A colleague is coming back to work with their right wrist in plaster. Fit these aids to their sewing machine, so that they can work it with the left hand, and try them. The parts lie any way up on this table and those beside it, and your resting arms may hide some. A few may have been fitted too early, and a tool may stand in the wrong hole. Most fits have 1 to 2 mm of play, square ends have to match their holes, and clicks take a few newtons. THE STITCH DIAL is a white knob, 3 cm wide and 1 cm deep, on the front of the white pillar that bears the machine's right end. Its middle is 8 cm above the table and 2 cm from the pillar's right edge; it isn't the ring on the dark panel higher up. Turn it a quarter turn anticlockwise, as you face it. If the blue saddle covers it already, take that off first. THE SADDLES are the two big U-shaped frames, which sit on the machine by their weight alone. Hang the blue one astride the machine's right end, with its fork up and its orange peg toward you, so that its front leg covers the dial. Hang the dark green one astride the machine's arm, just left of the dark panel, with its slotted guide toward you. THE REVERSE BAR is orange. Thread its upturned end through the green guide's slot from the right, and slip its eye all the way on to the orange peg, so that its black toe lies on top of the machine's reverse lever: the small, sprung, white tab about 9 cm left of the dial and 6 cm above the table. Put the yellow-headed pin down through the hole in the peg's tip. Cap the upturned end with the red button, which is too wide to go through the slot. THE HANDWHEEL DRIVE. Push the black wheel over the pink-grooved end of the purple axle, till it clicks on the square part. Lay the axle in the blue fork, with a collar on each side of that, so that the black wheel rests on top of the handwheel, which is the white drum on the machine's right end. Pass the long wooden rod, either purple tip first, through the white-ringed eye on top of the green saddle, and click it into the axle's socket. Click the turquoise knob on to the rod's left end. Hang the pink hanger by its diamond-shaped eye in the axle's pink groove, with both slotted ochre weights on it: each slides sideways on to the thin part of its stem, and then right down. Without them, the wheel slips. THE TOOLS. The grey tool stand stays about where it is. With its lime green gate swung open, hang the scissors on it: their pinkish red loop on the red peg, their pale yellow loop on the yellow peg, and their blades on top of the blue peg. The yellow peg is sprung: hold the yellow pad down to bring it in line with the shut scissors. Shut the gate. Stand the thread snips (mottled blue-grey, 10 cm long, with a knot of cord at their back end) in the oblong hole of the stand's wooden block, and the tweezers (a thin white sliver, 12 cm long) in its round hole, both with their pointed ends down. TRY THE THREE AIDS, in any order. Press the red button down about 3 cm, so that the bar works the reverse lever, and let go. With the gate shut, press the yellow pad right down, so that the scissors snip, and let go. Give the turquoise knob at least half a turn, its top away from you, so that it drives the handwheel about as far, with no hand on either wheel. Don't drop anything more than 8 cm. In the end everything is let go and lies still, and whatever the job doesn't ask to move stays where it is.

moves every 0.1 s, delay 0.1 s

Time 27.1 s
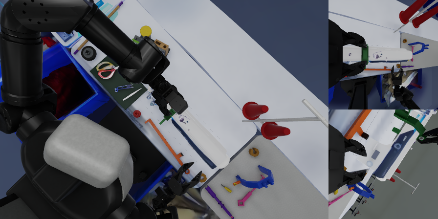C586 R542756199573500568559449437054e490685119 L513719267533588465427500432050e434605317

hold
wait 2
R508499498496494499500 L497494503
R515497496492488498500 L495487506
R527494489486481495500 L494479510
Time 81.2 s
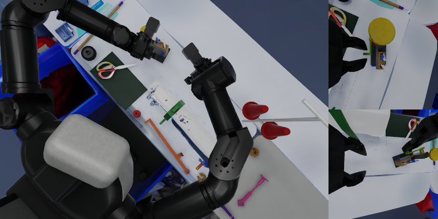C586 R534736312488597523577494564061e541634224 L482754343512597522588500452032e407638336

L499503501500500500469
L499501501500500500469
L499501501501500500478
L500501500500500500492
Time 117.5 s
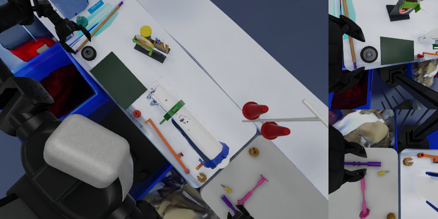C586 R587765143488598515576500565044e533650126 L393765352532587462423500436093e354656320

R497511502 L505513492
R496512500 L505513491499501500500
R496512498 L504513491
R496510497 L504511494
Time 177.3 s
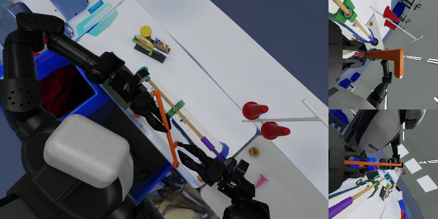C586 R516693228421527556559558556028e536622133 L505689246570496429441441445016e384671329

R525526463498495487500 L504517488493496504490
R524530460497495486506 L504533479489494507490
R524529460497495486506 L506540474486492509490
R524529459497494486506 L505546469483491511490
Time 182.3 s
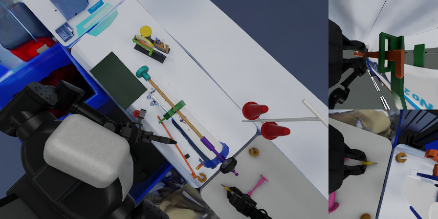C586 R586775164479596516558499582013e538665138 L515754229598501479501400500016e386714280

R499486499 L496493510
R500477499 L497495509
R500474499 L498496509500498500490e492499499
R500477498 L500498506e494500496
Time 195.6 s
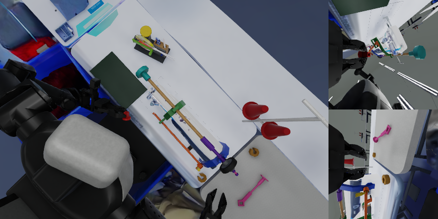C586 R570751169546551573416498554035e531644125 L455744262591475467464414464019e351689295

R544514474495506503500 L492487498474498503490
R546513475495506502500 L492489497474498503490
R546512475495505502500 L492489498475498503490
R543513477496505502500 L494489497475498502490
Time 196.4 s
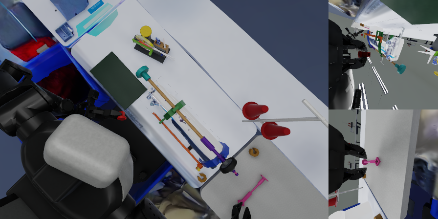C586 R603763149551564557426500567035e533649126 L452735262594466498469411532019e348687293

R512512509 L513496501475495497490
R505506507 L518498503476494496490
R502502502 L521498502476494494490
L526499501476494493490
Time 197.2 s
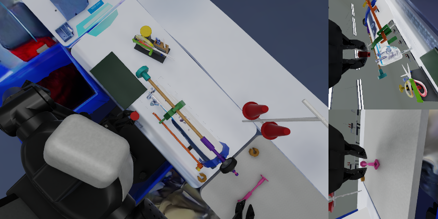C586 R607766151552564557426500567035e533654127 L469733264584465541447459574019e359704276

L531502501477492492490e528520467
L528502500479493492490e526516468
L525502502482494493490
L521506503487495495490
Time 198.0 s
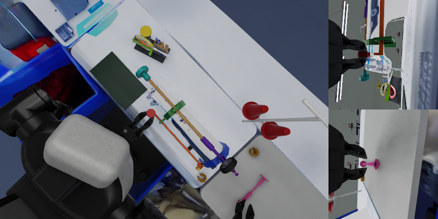C586 R607766151552564557426500567035e533654127 L486738266571477566432504574020e378714260

L502503500
hold
hold
R504504506 L501502499
R509509512 L501503499
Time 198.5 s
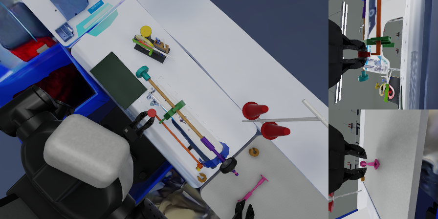C586 R607767151552564557426500567035e533655128 L487740266571477566433503574020e380715260

R511510515 L502504500
R511509513 L502504500
R510508510 L501504500
R509507509 L501504500
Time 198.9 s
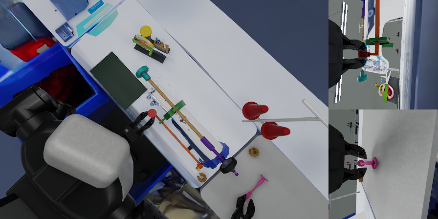C586 R611771156551564557426500567035e533659129 L487741266571477566433503574020e381715259

R508507508 L501504499e508502504
R508508508 L501503499e508502504
R505504505 L502503499
R502500502 L500505500
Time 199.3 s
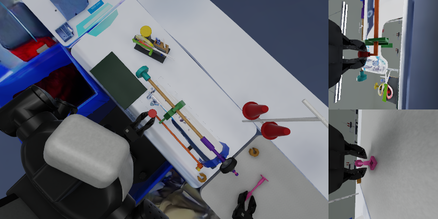C586 R614774159552564557426500567035e533663131 L487742266571477566433503574020e383716260

R501500499500500500465 L501505500
R501500499500500500465 L501504500
R501500500500500500475 L501505500
R500500500500500500485 L501505499
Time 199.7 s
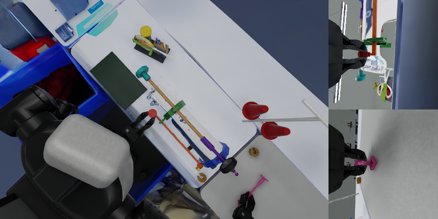C586 R614774160552564557426500567016e533664132 L487744266571477566433503574020e384716260

R500500500500500500485 L501505499
R500500500500500500485 L501505499
L501506499
L501506499
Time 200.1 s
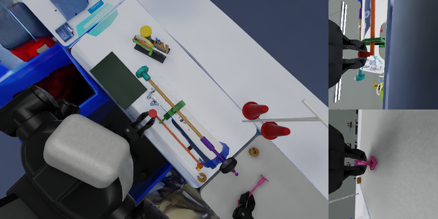C586 R614774160552564557426500567016e534664131 L487746266571477566433503574020e386716260

R500492500 L500503499
R500485500
R501477499
R500474500
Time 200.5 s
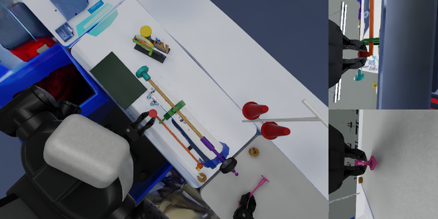C586 R614770160551564557426500567016e534660130 L487747266571477566433503574020e387716259

R500476500
R501481501
R500491501
R500496501
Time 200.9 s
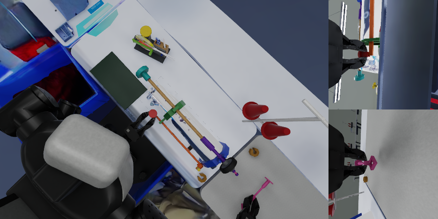C586 R614762159551564557426500567016e534651128 L487747266571477566433503574020e387716260

R500499500
hold
hold
L500500500500499499514
L500500500500499499512
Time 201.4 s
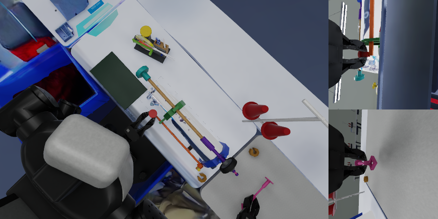C586 R614762160551564557426500567016e534650128 L487747266571476566433503574020e387716260

L501501500500500500509
hold
hold
hold
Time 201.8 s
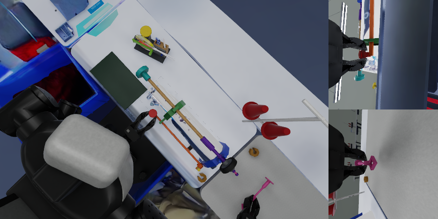C586 R614762160551564557426500567016e534649128 L487747265571476566433503574029e388717259

hold
R497498503500503505490
R495496505500506509490
R494489512500510514490 L493502494
R490488515500512518490 L486504487
R491483520502513519490 L483507482501501501500
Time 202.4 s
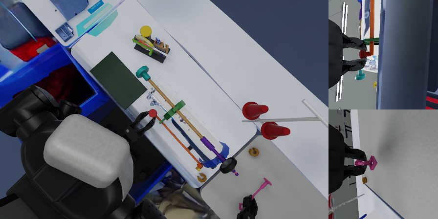C586 R611761160545574549436489576016e534642127 L486747265571475566432503573029e387717259

R491485520502513520490 L483507482502501502500
R491484520501513519490 L488503486508501506494
R493483519501513519490 L493500489514502509494e478495496
R492484519501513519490 L494498492518503511487e472493499
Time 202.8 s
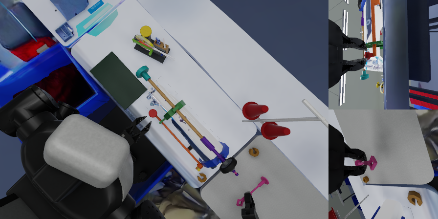C586 R605756166530586542459472587016e534634127 L481749258573473562434493575027e384716257

R495485517500514519490 L493498496521502513489
R493486518501514519490 L493496496522502513486
R495486518501514519490 L493496495522503513490
R494487516501514520490 L494496494521503513486
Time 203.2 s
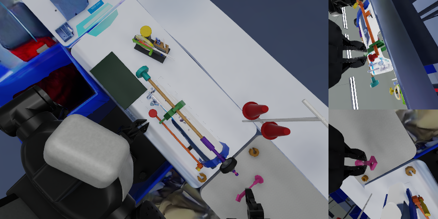C586 R599751172510593536489465593016e536638130 L480747255581470550442458570012e373713259

R495486518501514519490 L494496494521503513491
R495487517501515519490 L495495494522503512500
R494487517502515519490 L495495496522503512500e476487501
R492489515501515520490 L497494498522503512500e477486501
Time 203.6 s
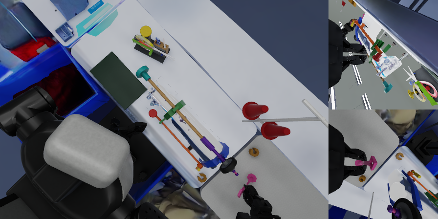C586 R595745178489592536519466592016e541652137 L478746252589472535456428553000e363708262

R491490514500514520490 L496495500522503512500
R488492514500514521490 L498494501522504511500
R487492513499514522490 L499494502522504511500
R485492512499513522490 L500493503523505510500
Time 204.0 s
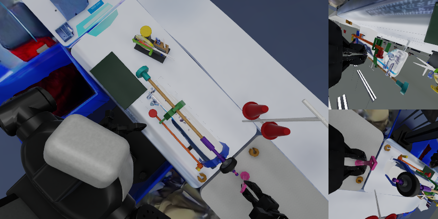C586 R592740183470586542548476584016e543660143 L478744251595478521473408527000e355703265

R485491515500512521490 L501492503523506510500
R485492513500511519490 L502493504522506510500
R486494512500509516490 L503492506522506509500e488487516
R484496511499506512490 L504491507523507509500e489486518
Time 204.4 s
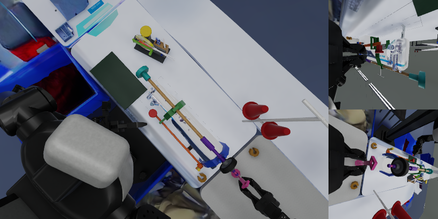C586 R587735189456575549568493573016e543661143 L480741252599489506489401496000e351698272

R482497514499504508490 L504492510522506509500
R482499514500501504490 L504491510523506509500
R482501512 L505490510523507509500
R488502507 L506489510523507509500
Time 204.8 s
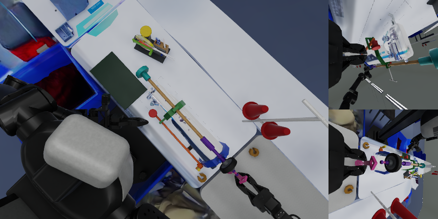C586 R582733195452571552573499569016e542657139 L481739254600504494501407463000e348693281

R494501501 L506489509523507509500
R497502499 L506489509523507508500
R497502499 L506489510523508508500
R497502499 L507489509523508508500
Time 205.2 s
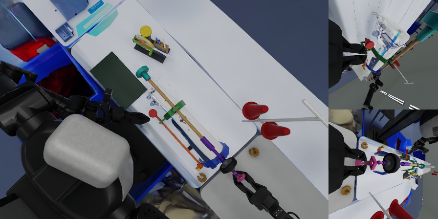C586 R580733196452571551572499569016e541656138 L483736257597521488508426434000e348687293

R498502499 L507488509524507508500e504488519
R499501500 L507488509523507508500e505491516
L507487510522507508500
L507487509520506506500
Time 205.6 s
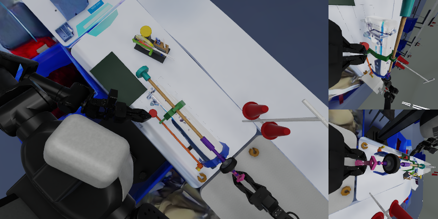C586 R580734196451571551572500569016e541656138 L485734260591540488509453412000e350683301

L507488507518506505500
L506497505513504504500
L506500505509503502500
L502509502505501501500
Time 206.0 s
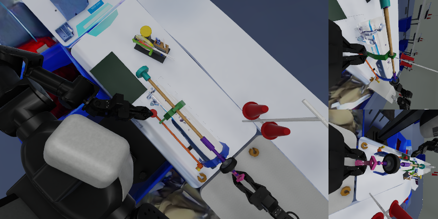C586 R580734196451571551572500569016e541656138 L487733263586549491505475403000e354684305

L502513500
L499512498
L498505498
hold
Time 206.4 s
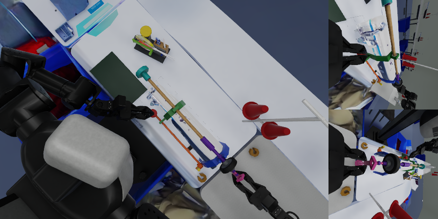C586 R580734196451571551572500569016e541656138 L488736264586550493504478402000e355686304

hold
R497499502
R495498504500501500490
R496499502
R496500501
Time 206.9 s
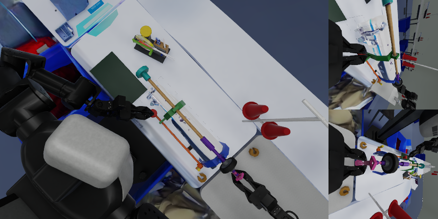C586 R579733197451571552573500569016e541655137 L488736263586550493504478403000e355686304

R495500503
R495500503
R496500502
R496500502
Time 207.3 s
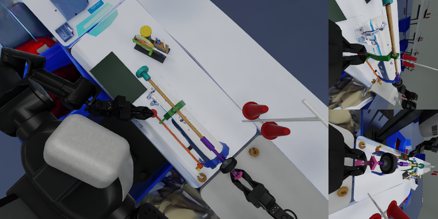C586 R577733199451571552573500569016e541653136 L488736263586550493504478403000e355686304

R497500502
R497500502
R497500502
R497500501
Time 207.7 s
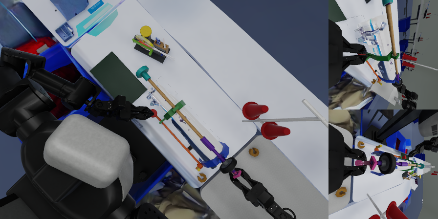C586 R576733200451571551573500569016e540653136 L488736263586550493504478403000e355686304

R497500502
R497501502
R498500501
R498502500
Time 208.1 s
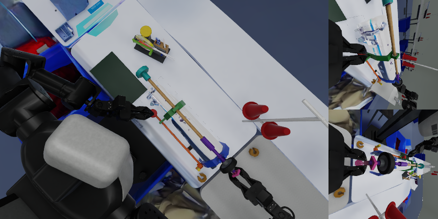C586 R575733201451571551573500569016e540652135 L488736263586550493504478403000e355686304

R499503500
R499502500
R499503500
R499504500
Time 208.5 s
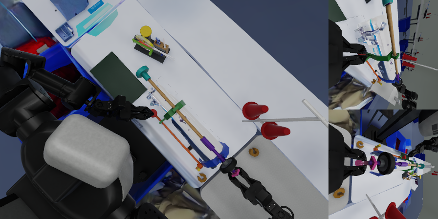C586 R575734201451571551573500569016e540652135 L488736263586550493504478403000e355686304

R499504500
R500502499
hold
hold
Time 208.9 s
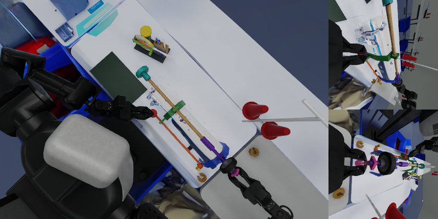C586 R574735201451571551573500569016e540653136 L488736263586550493504478403000e355686304

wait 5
R500500500500500500522
R500500500500500500522
R500500500500500500519
R500500500500500500508
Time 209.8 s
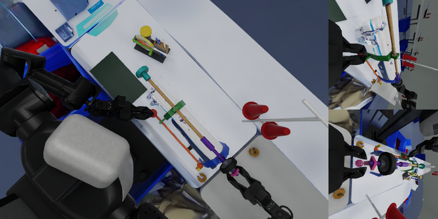C586 R574735201451571551573500569032e540653136 L488736263586550493504478403000e355686304

hold
hold
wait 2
R504494496
R508488492
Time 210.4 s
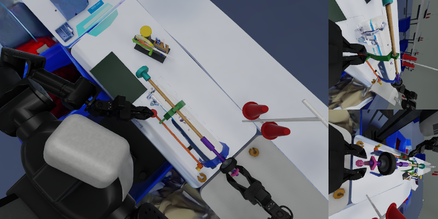C586 R574735201451571551573500569036e540652136 L488736263586550493504478403000e355686304

R513482488
R515480487
R510489486501503500500
R503498485502505500500
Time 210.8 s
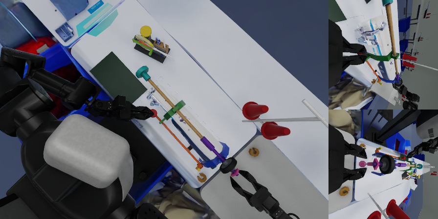C586 R578729196451570552573500568036e540651135 L488736263586550493504478403000e355686304

R489515478503508502510
R481527475504511503510
R473537468503513505515
R471539466503514505510
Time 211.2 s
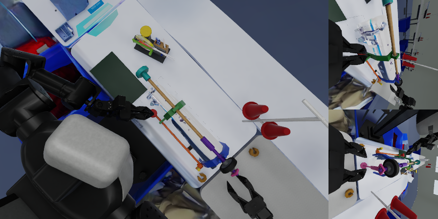C586 R575734189458565564582496558045e538650132 L488736263586550493504478403000e355686304

R470541465503515505514
R469541466504515505510
R468541467504514506513
R469540467503513505509
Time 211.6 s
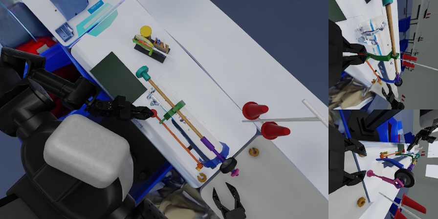C586 R565749178471556577592496538059e534657129 L488736263586550493504478403000e355686304

R473536473503512504505
R475533477503510504500
R480526487502507503500
R484522495501506502500
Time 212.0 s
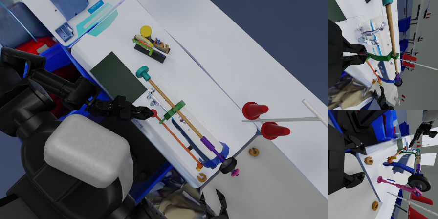C586 R555762168481550584598499522066e526672129 L488736263586550493504478403000e355686304

R494513505501503500500e488513499
R495510511e494507500
R504502508
R501501503
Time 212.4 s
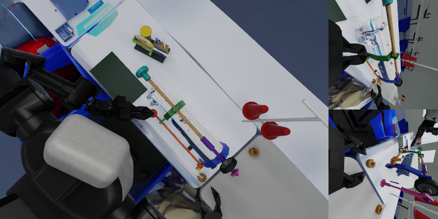C586 R552768170484550585598500519066e522677128 L488736263586550493504478403000e355686304

R501500502
hold
hold
hold
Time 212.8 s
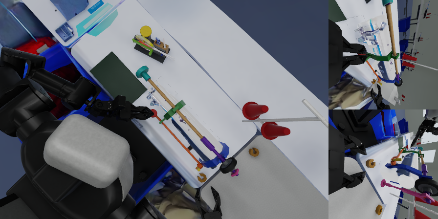C586 R552768170484550585598500519066e522677129 L488736263586550493504478403000e355686304

hold
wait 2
R499502506
R498505511
R497506513500501501500
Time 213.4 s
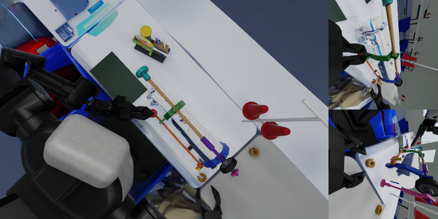C586 R552769172484550585598500518066e523677129 L488736263586550493504478403000e355686304

R498503508
R498503508
R499505510
R498504511
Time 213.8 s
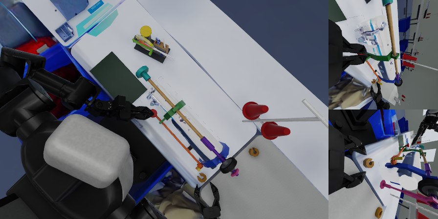C586 R551771176485550585598500517066e523677129 L488736263586550493504478403000e355686304

R497505511
R497506512
R497507513
R497506513
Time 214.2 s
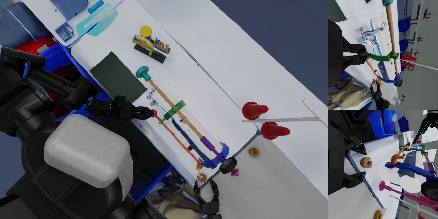C586 R551773180485550585598500517066e524678130 L488736263586550493504478403000e355686304

R498504508500500500460
R499501503500500500460
R499500500500500500460e496501497
R499499500501500500460e496501497
